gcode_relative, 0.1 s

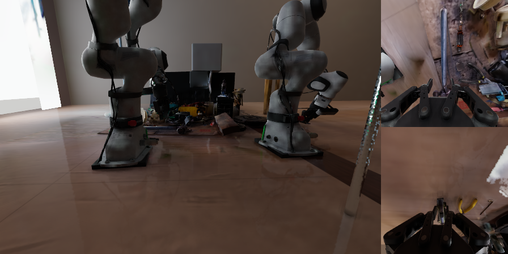R 351 -770 19, 54 1 -84, 0 100 1, 30. L 247 194 88, -6 -12 -99, 90 -43 0, 57. Camera -664 160 245, 97 -12 -23, -12 -99 0

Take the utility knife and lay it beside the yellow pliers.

T1 G91 G1 X0.0 Y0.0 Z0.0 A0.0 B0.0 C0.0 S0.0
T2 G91 G1 X0.0 Y0.0 Z0.0 A0.0 B0.0 C0.0 S56.3
